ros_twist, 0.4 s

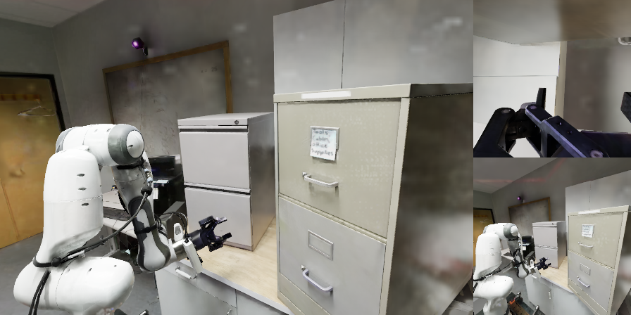R 510 -54 272, 77 -60 23, 26 -4 -97, 80. Camera -171 -572 756, 81 54 -23, 55 -83 -5

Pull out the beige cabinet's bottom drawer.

twist: {linear: {x: -0.038, y: -0.138, z: -0.034}, angular: {x: 0.09, y: -0.04, z: -0.45}}
gripper: {position: 0.070}
